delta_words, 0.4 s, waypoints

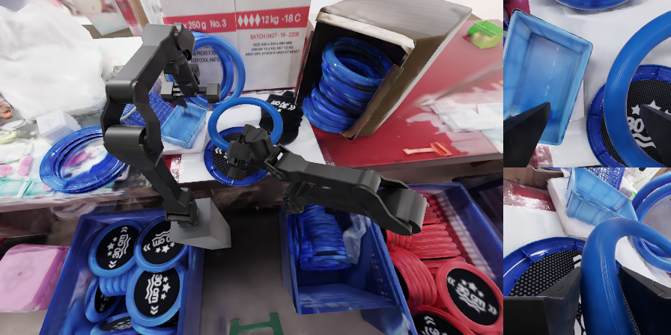R -71 506 350, -70 44 56, 33 -50 80, 32. L -192 431 489, 1 97 24, 100 0 -2, 86. Camera 624, 1 88 47, 100 -1 0

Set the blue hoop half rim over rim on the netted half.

R right 0 close 7 L right 34 down 37 near 9 tipnear 16 cw 4 tipleft 1
